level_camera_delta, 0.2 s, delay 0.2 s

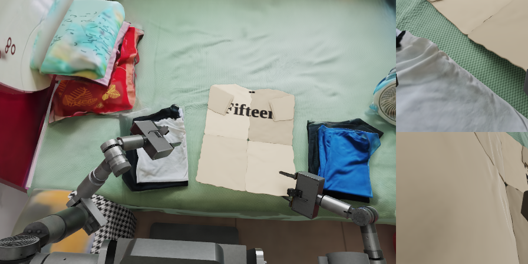R 325 1098 294, -65 56 52, 11 -60 79, 80. L -111 1014 465, 56 70 44, 62 0 -79, 80. Camera 1194, 0 90 43, 100 1 0

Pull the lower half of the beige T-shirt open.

R499524493494500501501 L500500500
